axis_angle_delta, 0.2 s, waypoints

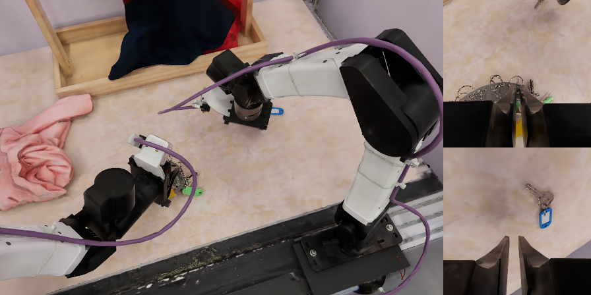R 320 -230 43, 36 -16 -92, 77 -51 39, 12. L 237 1 84, 66 -70 -27, -73 -69 0, 6. Camera -118 3 724, 50 -15 -85, -30 -95 -1

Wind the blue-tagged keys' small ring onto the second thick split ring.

right position: 1.8 -1.3 1.4; rotation: -0.62 -0.62 0.47 10.5; gripper: 1.2
left position: 0.0 0.0 0.0; gripper: 0.0
